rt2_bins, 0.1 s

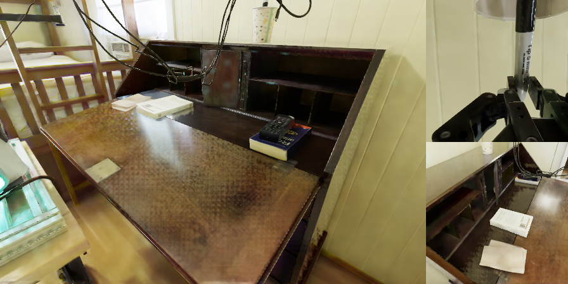R 856 -200 432, 91 32 -24, -33 94 2, 17. Camera 67 -669 284, 65 60 -47, 68 -73 0

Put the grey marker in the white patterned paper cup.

0 128 128 122 128 128 128 255
